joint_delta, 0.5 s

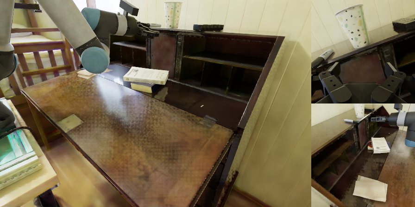R joints -213 -65 127 -234 -61 15, 635 -111 249, 99 -7 -13, -11 -94 -32, 85. Camera 70 -665 294, 65 59 -47, 68 -73 2

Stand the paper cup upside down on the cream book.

R552565388420414373499
